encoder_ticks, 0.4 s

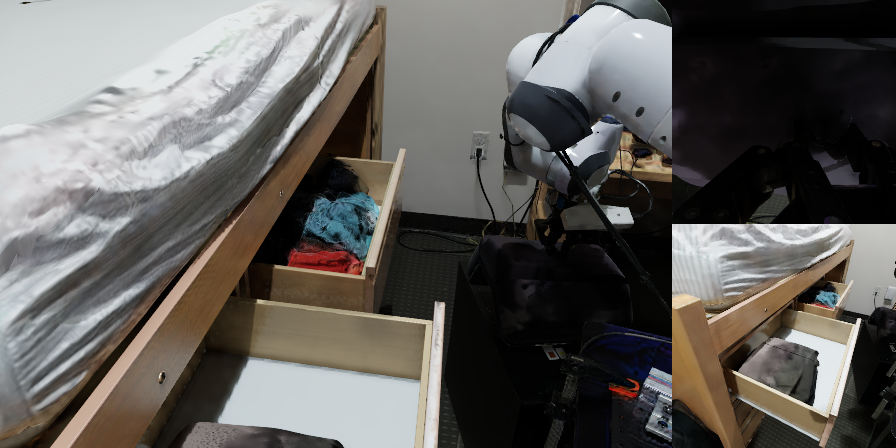R joints -22 69 -45 -101 82 141 -53, 246 -587 690, 7 -11 -99, 90 44 2, 30. Camera 276 618 1414, 33 -79 -51, -92 -39 0
1793,2831,1538,897,2980,3654,1449,30

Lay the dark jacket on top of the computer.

1752,2921,1583,974,3037,3703,1423,0
